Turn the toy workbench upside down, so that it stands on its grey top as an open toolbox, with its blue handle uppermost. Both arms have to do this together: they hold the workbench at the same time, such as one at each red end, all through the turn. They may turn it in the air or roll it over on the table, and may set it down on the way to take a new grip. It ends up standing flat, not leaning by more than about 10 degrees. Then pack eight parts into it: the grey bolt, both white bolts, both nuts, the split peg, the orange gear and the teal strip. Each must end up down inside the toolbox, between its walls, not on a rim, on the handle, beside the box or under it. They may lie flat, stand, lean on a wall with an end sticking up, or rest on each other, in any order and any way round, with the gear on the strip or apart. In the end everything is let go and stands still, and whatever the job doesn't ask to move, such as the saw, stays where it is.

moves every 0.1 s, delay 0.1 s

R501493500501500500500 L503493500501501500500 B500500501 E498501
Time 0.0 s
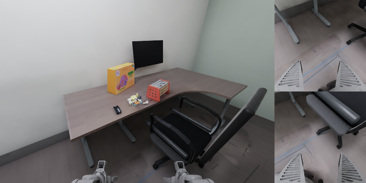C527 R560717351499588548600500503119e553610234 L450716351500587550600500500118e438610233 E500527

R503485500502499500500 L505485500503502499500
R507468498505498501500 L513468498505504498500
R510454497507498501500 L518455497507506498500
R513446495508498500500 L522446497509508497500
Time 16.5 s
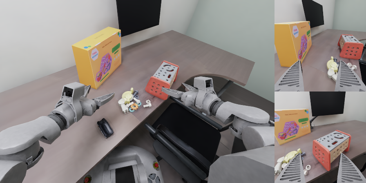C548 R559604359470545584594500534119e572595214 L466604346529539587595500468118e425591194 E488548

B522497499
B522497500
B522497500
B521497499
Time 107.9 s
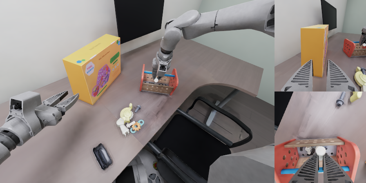C547 R545623399503596527401500513013e599514320 L435599336519535592598500480046e404551174 E488548

R502527519505495499500
R504529513504499499500
R507531509504502499500
R506527506503502499500
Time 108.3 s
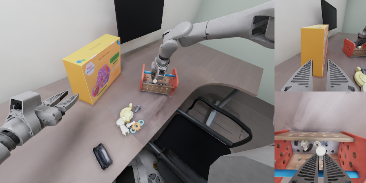C547 R546632405503594533400500510013e597518322 L435599336519535592598500480046e404551174 E488548

R505523503502502500500
R504513502501501500516e501511499
R503506500500500499516
R503501500500500499510
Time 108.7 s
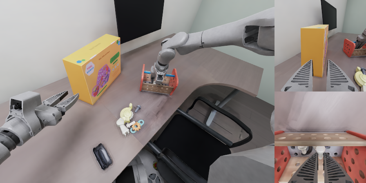C547 R547638407504594535401500512022e597522322 L435599336519535592598500480046e404551174 E488548

hold
hold
hold
hold
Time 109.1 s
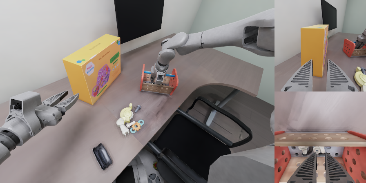C547 R547639407505593535401500512027e597523322 L435599336519535592598500480046e404551174 E488548

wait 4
R498493497499499500500
R497487495498498500500
R495475491496499501500
R494467486495500501500
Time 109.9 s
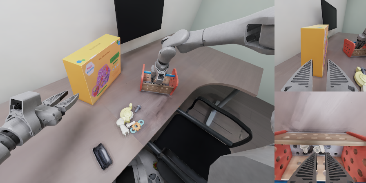C547 R547634404504595532401501510027e598520321 L435599336519535592598500480046e404551174 E488548

R494465478495503502500
R495467470494506502500
R496475460496506501500
R495482453498505501500
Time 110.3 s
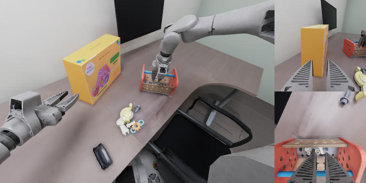C547 R545623393505597525401501515027e601515319 L435599336519535592598500480046e404551174 E488548

R487498446494507503500
R478509447491509505500
R468520455485514506509
R460526461479519508509
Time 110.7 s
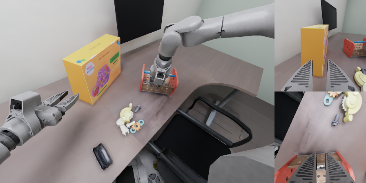C547 R538622373502599514403498526029e604514316 L435599336519535592598500480046e404551174 E488548

R461528469479519507509
R464529471480518506506
R474522478486513504505
R485516486491508502500
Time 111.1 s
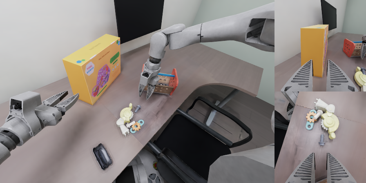C547 R522631360491599487413499550039e595520323 L435599336519535592598500480046e404551174 E488548

R493507493496504501500e494499504
R498504497e497495502
hold
hold
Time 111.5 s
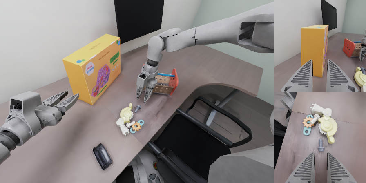C547 R519634358489598483416500554040e593522324 L435599336519535592598500480046e404551174 E488548

hold
hold
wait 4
R499508498500499500500
R497515496500498500500
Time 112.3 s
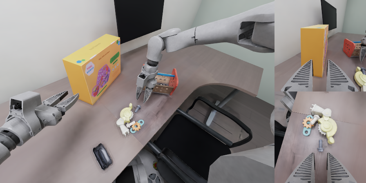C547 R519635358489598482416500554040e593522324 L435599336519535592598500480046e404551174 E488548

R498524494
R498529494
R499527494
R500522495
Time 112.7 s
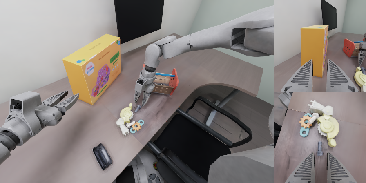C547 R517643356489598482415500553040e591526325 L435599336519535592598500480046e404551174 E488548

R501517497
R501514498
R501509499500500500495
R502504500500500500495
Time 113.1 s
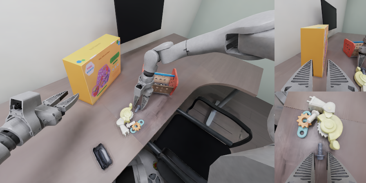C547 R517649354489598482415500553039e590528325 L435599336519535592598500480046e404551174 E488548

R502502501500500499490
R502502501500500499490
R502502500500499500490
R502501500500500500490
